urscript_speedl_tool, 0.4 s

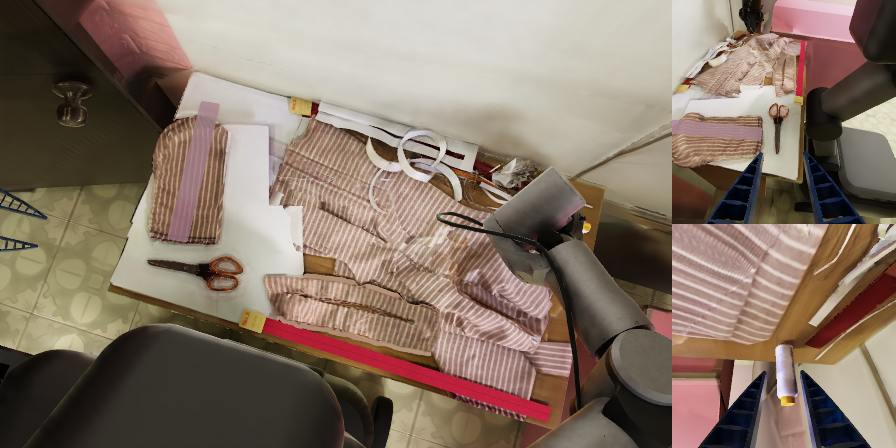R 419 959 150, 56 83 5, -1 -5 100, 33. L -431 789 123, 87 46 -19, -15 -14 -98, 39. Camera 1006, 0 99 16, 100 0 0

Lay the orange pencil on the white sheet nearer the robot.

speedl(in_tool([-0.001, -0.001, -0.061, 0.00, 0.00, 0.00]), a=5) # right
rq_move(170) # right
speedl(in_tool([0.000, 0.000, 0.000, 0.00, 0.00, 0.00]), a=5) # left
rq_move(154) # left
